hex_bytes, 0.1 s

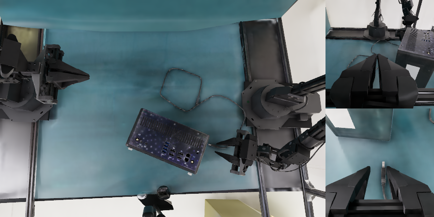R 243 761 -10, -76 63 16, 24 4 97, 24. L -186 526 182, 100 6 -2, -2 -5 -100, 0. Camera 815, 4 98 18, 100 -4 0

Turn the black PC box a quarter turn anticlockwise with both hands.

8427FC7CB8DA7AF83AAA0800800800800800800FFF
